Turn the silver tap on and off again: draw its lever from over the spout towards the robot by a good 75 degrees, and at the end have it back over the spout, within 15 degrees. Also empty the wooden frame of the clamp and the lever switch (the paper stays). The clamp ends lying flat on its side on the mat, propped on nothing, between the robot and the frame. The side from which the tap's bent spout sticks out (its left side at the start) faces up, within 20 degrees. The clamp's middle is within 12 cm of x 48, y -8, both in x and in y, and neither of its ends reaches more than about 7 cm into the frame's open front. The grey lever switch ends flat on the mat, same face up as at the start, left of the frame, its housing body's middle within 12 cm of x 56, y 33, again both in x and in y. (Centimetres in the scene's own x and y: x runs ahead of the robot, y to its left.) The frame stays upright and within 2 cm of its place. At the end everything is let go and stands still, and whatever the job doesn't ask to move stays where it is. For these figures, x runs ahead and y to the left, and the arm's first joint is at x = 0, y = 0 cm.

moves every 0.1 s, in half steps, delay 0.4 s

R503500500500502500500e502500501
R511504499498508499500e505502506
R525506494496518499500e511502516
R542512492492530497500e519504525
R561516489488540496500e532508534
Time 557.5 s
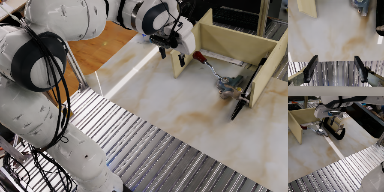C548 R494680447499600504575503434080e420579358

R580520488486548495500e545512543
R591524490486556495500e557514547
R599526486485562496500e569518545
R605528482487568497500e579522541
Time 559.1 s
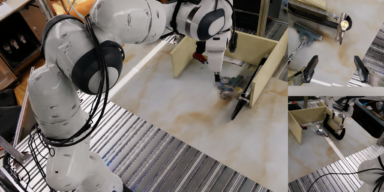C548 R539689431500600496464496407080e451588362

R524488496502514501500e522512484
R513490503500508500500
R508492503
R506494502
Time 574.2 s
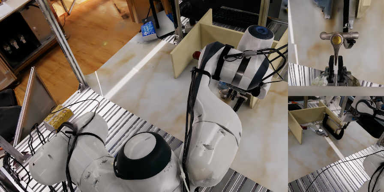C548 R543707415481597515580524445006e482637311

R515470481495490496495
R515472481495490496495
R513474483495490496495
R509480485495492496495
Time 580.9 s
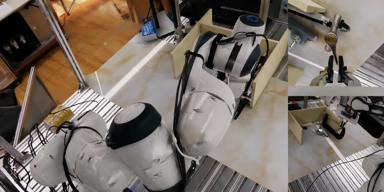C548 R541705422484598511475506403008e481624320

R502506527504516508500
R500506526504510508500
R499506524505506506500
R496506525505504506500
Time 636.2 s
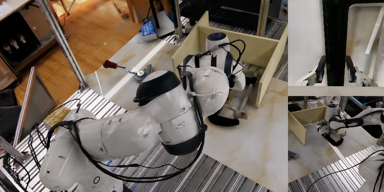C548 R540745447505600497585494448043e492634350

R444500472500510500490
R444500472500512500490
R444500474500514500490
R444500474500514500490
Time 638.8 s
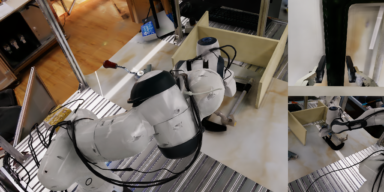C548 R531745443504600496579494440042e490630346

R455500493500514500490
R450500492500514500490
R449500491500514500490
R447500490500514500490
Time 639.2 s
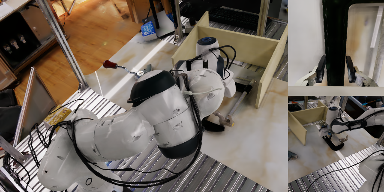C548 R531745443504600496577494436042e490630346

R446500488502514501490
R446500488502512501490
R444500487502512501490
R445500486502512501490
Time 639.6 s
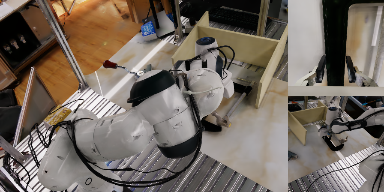C548 R529745443504600496574494433042e489629346

R444500484502514501490
R444500484502514501490
R444500484502514501490
R500500500500500500490
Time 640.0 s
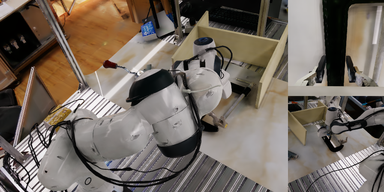C548 R527745443504600496571494430042e489628346

hold
hold
hold
hold
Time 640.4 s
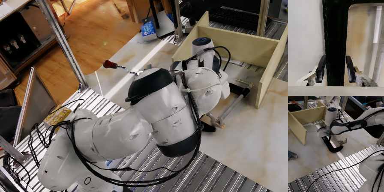C548 R526745443504600496569494428042e489628346

hold
hold
hold
hold
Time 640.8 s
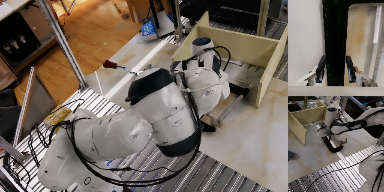C548 R526745443504600496570494428042e489628346

hold
R496500502
R490500503502502501490
R482500504502506501490
R474500505502508501490
R460500509502512501490
R446500511502516501490
R431500515502522501490
R419500516502526501490
R500500500500500500490
hold
R508500496
R504498495
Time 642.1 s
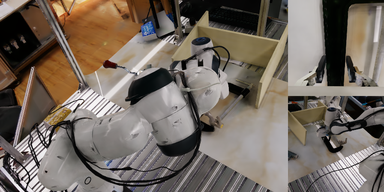C548 R526745444504600496568494427042e489628347

R504498495
R502498497
hold
hold
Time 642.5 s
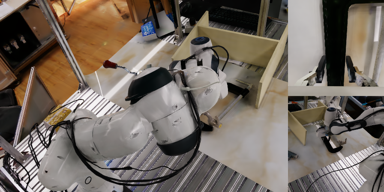C548 R525745444504600495568494427042e489628347

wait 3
R500498497500502500514
R500498497500502500509
R500498497500502500507
R493500500
R487502500
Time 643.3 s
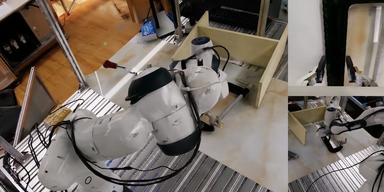C548 R526744444504600495568494427043e489628347

R484504501
R484506501
R487506500
R490508500
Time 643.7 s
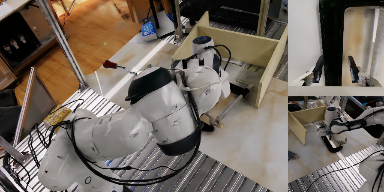C548 R527744444505600495568493427051e489628347

R494508501
R496508499
R497508500
R497508500
R497508500
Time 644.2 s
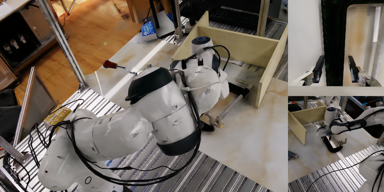C548 R526744443504600495568493427051e489628347

R497508500
R497508500
R497506500
R499506502
R499504504
R500502503
R500502503
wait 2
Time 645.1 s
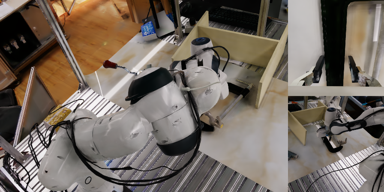C548 R525745443504600495568493427051e489628347

R502502501500500500460
R502502501500500500460
R504498495500500500460
R504498495500500500460
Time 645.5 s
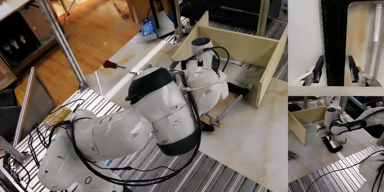C548 R525745443504600495568494427051e489628347

R504498495500500500460
R504498495
R504498495
R504498495
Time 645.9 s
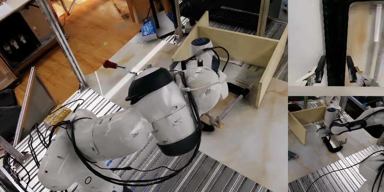C548 R525745444504600496568494426045e489628347

R504498495
R504498495
R504498495
R504498495
R504498495
R502498497
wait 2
R498496499498496499490
R498496499498494499490
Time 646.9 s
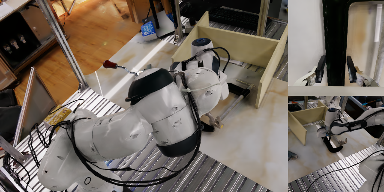C548 R526745443504600496567495426044e489628346

R494496498498490499490
R490496497498488499490
R482496497498484499490
R477496497498480499490
R472496496498476499490
R467496497500474500490
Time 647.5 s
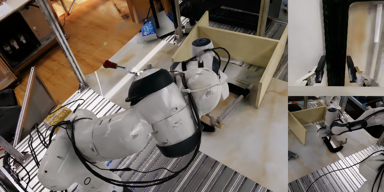C548 R526745443504600496569495428044e489628346

R462496496500472500490
R500500500500500500490
R500500500500500500490
R514500505
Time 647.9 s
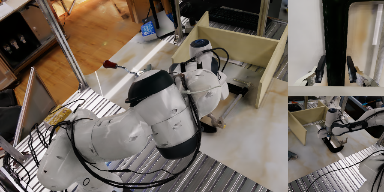C548 R525745442504600496573494432044e489628344

R512500507
R512500507
R512500507
R512500507
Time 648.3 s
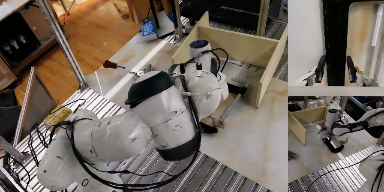C548 R524745441505600496575494435044e489628344

R512500507
R508500509
R504500508
R498500509
R495500509
R495500509
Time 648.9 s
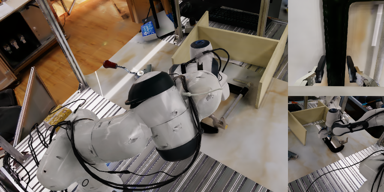C548 R526745441505600497574494433044e489628344

R495500509
R495496509500500503490
R494490508504500505490
R494486508505500506490
R494480508507498508490
R491478508508496509490
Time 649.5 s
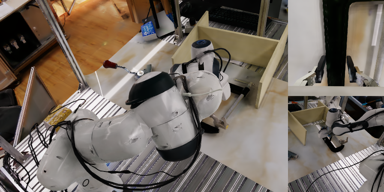C548 R526745441505600496574494433044e489629344

R490476507508494509490
R488478506507492508490
R484478505508488506490
R479478504506484505490
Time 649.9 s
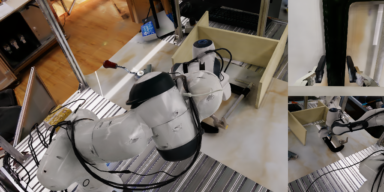C548 R527745441503600497573496432044e489629344

R473478502506480505490
R467478500506476505490
R461478498506472505490
R455478493506470505490
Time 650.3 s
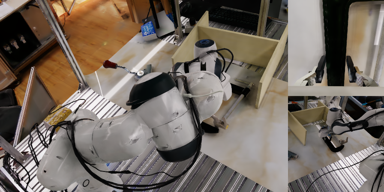C548 R527745441502600497574497433043e489629343

R452478491506468502490
R450478487506466502490
R449480484504464501490
R451480482506464499490
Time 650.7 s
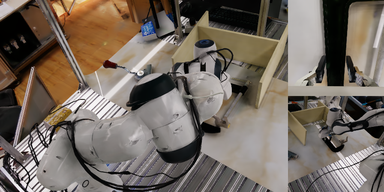C548 R525745441500600498581498441042e489629342

R445488480504464501475
R437496477503464500494
R438498475503464500500
R500500500500500500500
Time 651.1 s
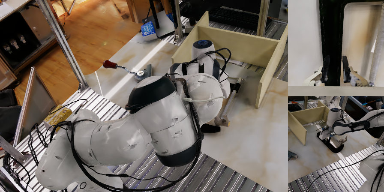C548 R523743440500600499588500452006e489629340

R500500500500500500500
R504500501
R489502501
R482506501
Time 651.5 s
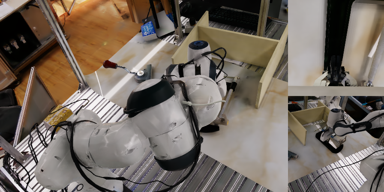C548 R518742439498600500593501463000e488628338

R482506501
R483506499
R484506498
R484506498
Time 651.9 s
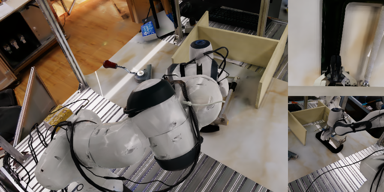C548 R521742440500600500592500461000e488628338

R487504497
R487502497
R490500497
R491500498
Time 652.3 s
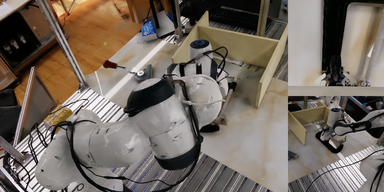C548 R520742440499600499592500461000e488628338

R492500497
R494500498
R495500496
R495500496
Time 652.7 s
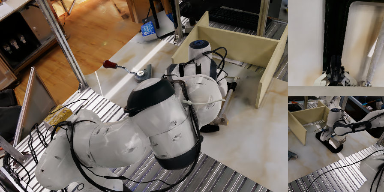C548 R519742440499600499592500462000e488628338

R498500496
R498500496
R500500497
R501498496
R502498497
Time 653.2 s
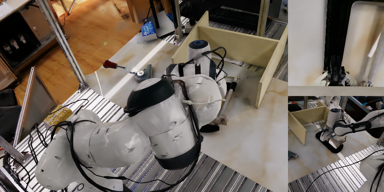C548 R518742440499600499593501462000e488628338

R504498495
R505480494500500500514
R509462492500500500509
R522450484500502497513
R538442476498504496506
R553450467498508496513
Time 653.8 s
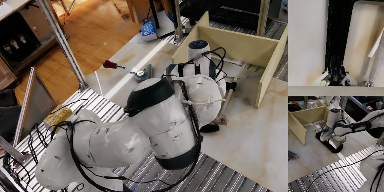C548 R518742440498600500593502462004e488628338

R565460462495510496509
R575470462495512496513
R581476464497512498509
R579484470497512498511
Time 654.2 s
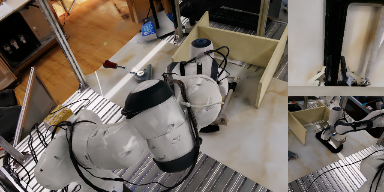C548 R521738438497600502592503460020e487627335

R575492472497512498507
R557510481497508498505
R541524489497506500500
R527524498
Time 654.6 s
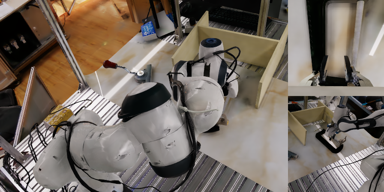C548 R531735432499600502589502454036e486625332

R520528510
R515528519
R514530524
R516524525
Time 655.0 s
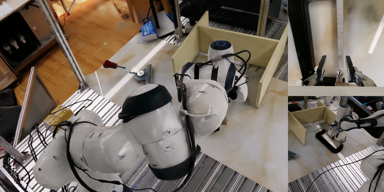C548 R536737427499600500587501451040e486626332

R517524523
R520524523
R521524521
R521524521
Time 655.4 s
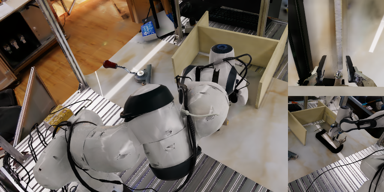C548 R536741427498600499587502451040e486627332

R521522521
R521518521
R523514520
R523512520502498494500
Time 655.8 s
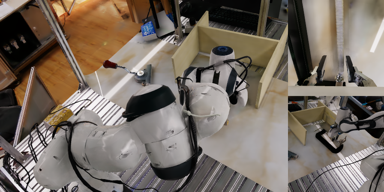C548 R536743427497600500587502450040e487628333

R523510520502498494500
R519510517
R512508514
R507506508
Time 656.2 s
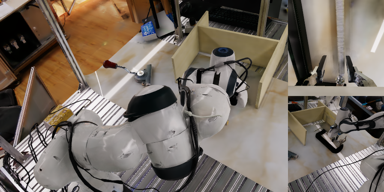C548 R536744427497600500587502450040e488629333

hold
R498498496
R498494493
R498494493
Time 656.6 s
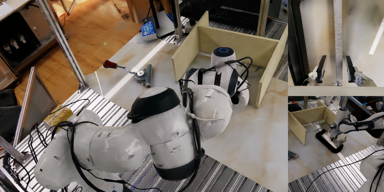C548 R538745430499600502587502452040e489632334

R498494493
R498494496
R498492496
R498494496
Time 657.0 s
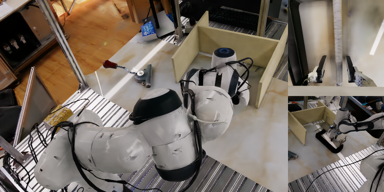C548 R539746430499600502587502451040e489633334

R498494496
R499496494
R499496494
R499496494
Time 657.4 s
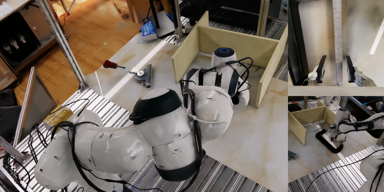C548 R538746430499600501587502451040e489633334

R502496491498500499460
R505494491498500499460
R502496491498500499475
R500496497500500500486
R500496497500500500486
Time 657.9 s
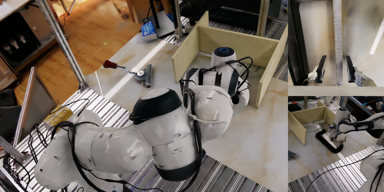C548 R539745430499600501587501451026e489633334

R500496497500500500486
R500496497
R500496497
R500496497
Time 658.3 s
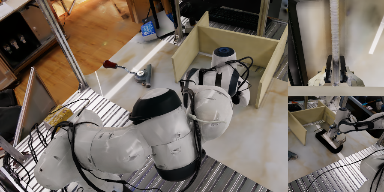C548 R539745429499600500587501451015e489631334

R500496497
R500496497
R500496497
R500496497
R500496497
R500496497
hold
R500482500496500492490
R500468500491500483490
R496454502485498473490
R496440505480496464490
R494436508478492460490
R491438511478488460490
R490446510483482467490
R491456508488476473490
R492466504492472481490
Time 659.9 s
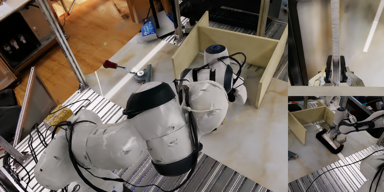C548 R537741428510599493586488451015e486625336

R493474502497468488490
R492478501499462492490
R490480500502458494490
R491480498502456494490
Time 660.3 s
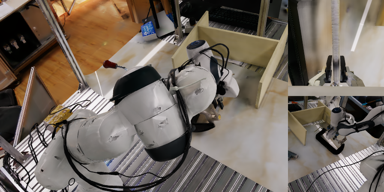C548 R534737427523596487588474459014e483617339

R491480498502456494490
R492478501502456494490
R494476505502456494490
R495474506503456492490
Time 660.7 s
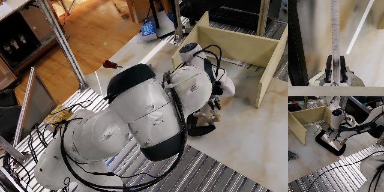C548 R531737425526596490593473474015e481615337

R497472508503456492490
R497470508503456492490
R497470508503458492490
R498468509505460491490
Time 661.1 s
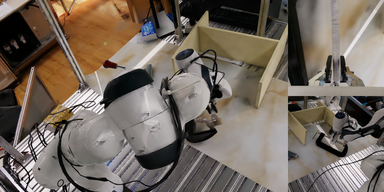C548 R527737423526596495596474491015e479614332

R501468511505460491490
R506470512505464494490
R509474515505466496490
R517480518502472504490
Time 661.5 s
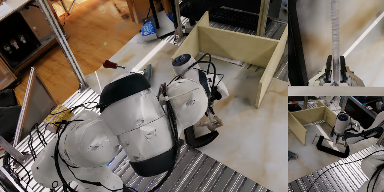C548 R523738421525597500596475508015e477613328

R521486521500476510490
R523498526498480519490
R525506530499486524490
R530504536503490520490
